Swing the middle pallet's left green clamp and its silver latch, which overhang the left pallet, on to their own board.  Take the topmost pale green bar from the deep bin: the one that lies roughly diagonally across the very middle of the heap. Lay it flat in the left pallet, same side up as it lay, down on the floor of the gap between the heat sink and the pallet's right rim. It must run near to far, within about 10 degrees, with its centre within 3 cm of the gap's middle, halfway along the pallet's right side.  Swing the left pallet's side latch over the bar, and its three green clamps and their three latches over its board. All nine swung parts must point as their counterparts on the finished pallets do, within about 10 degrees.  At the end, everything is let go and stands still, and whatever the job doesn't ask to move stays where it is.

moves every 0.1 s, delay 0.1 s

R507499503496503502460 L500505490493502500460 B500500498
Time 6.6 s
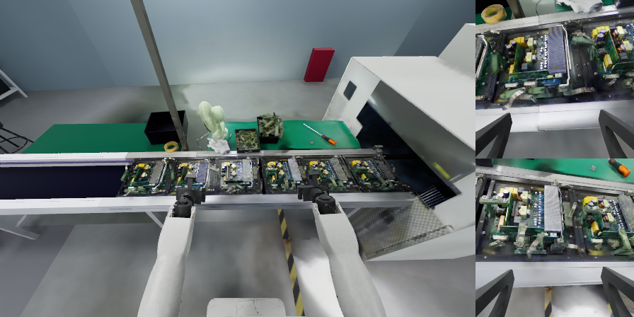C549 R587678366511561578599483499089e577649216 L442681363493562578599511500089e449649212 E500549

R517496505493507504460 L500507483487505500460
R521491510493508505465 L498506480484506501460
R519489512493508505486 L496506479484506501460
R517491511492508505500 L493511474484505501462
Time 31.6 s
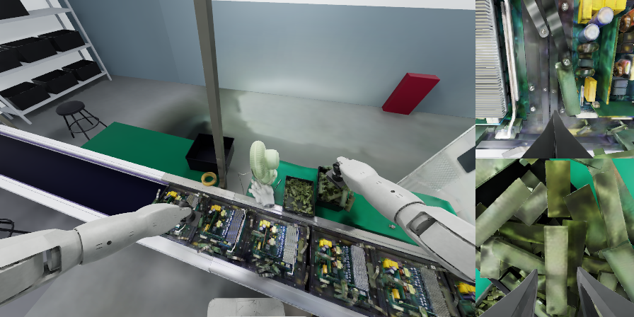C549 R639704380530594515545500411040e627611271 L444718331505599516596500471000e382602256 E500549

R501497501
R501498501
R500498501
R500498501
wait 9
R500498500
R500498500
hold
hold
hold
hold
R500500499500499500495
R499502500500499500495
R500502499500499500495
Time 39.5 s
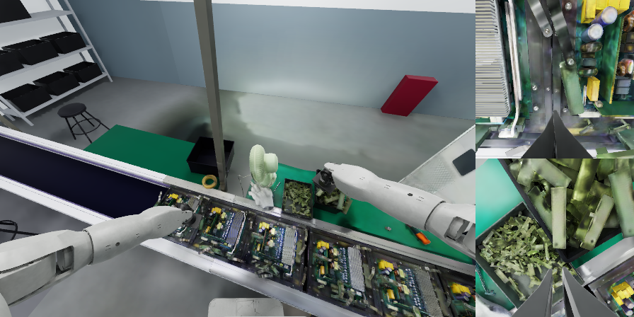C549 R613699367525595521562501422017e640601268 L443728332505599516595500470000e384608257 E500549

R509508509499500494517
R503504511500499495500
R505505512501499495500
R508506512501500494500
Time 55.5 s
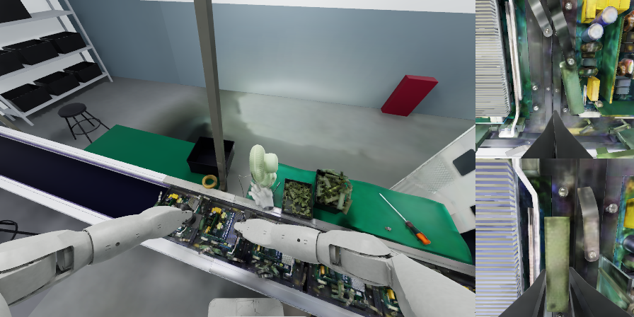C549 R509745325508597524595500470022e587636268 L443728332505599516595500470000e384608257 E500549

R499506496
R498504497499500500514
R498501497499500500506
R498500497
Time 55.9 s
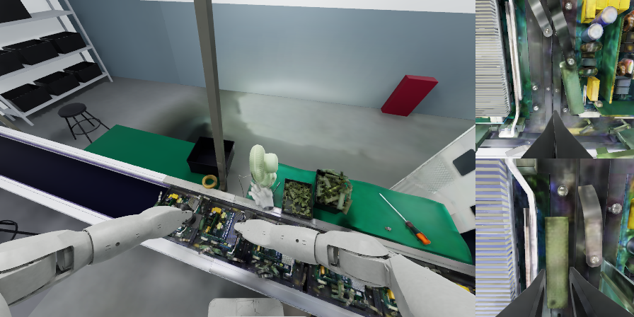C549 R509746325508597524595499470025e586636268 L443728332505599516595500470000e384608257 E500549

R498500498
R498500498
R498496498
R498492498
R500480498
R499470497
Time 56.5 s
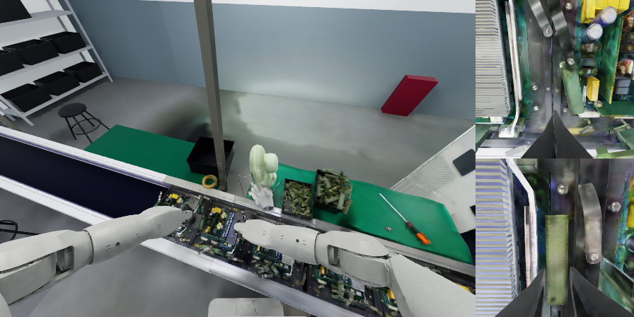C549 R509745323509597523596499470026e587636269 L443728332505599516595500470000e384608257 E500549

R506466506500494502490
R516464521502487501495
R527471524501485500490e532482507
R533477525500485499491e531483504
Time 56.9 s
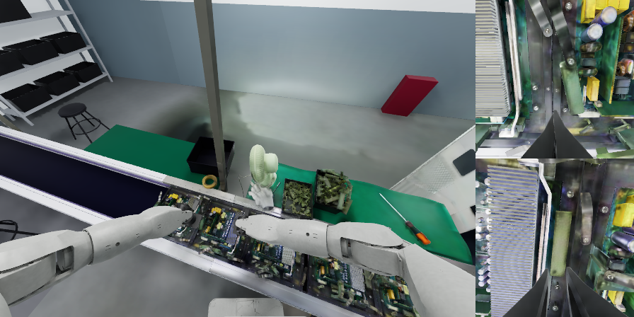C549 R510731327503597524599501486017e596629274 L443728332505599516595500470000e384608257 E500549

R534491518499486499492
R534499518499485499495
R523503515500491499495
R515504512e503502495
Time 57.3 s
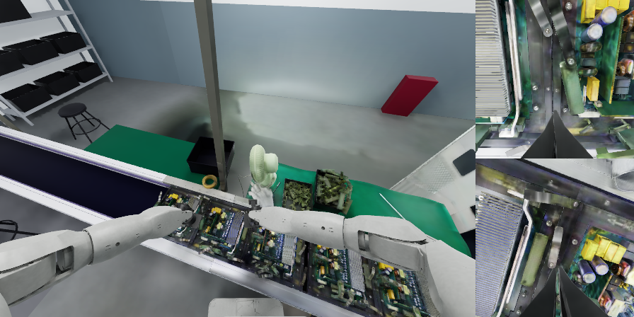C549 R522730334499598522600500505000e604625275 L443728332505599516595500470000e384608257 E500549

R507514505e495510489
R501526494
R499530490
R498528492
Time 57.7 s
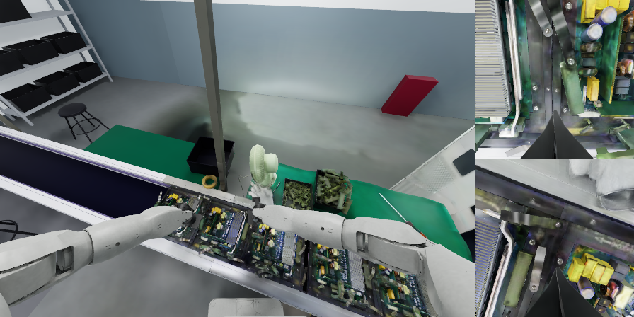C549 R524735337499597524600500504000e603627274 L443728332505599516595500470000e384608257 E500549

R495515498e488511491
R492505499e491509492
R488501500
R486500502
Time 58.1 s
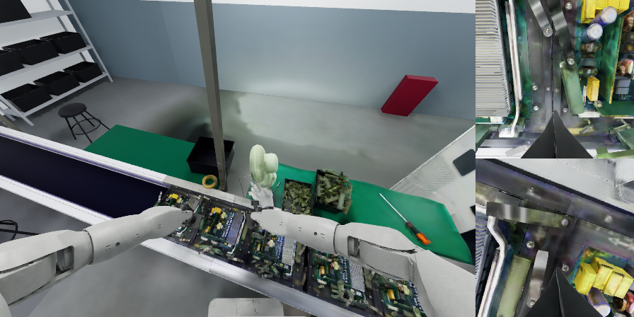C549 R522741336499597523600500504000e597631271 L443728332505599516595500470000e384608257 E500549

R484499505
R484498505
R481498499
R480498494
